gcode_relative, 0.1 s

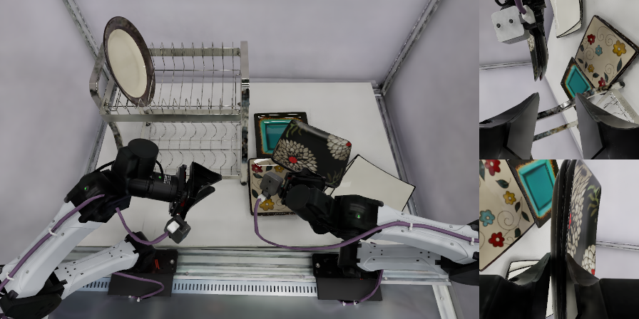R 191 -146 260, 86 27 -44, 50 -27 82, 15. L 116 80 334, 0 -90 -43, -28 41 -87, 43. Camera -176 8 968, 50 2 -87, 2 -100 0

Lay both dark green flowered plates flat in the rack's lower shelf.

T1 G91 G1 X-14.7 Y10.4 Z4.5 A1.1 B-0.1 C4.7 S0.0
T2 G91 G1 X-0.4 Y-0.1 Z0.3 A0.0 B0.0 C0.0 S42.2
